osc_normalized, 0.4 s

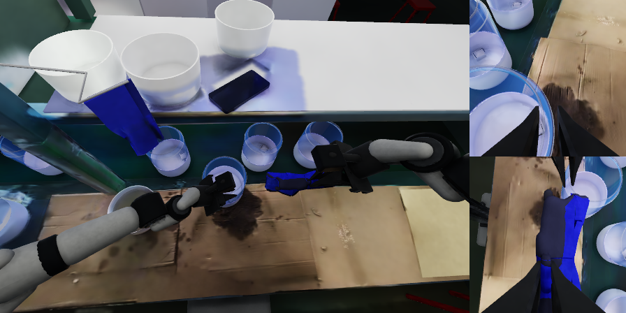R 328 -183 388, -4 50 -86, 100 9 1, 9. L 366 -5 209, 23 -79 -57, -97 -26 -3, 17. Camera 183 22 778, 48 -6 -87, -4 -100 5

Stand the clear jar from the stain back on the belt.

[0.000, 0.000, 0.000, 0.000, 0.000, 0.000, 1.00, 0.005, 0.001, 0.002, 0.000, 0.000, 0.000, 0.60]
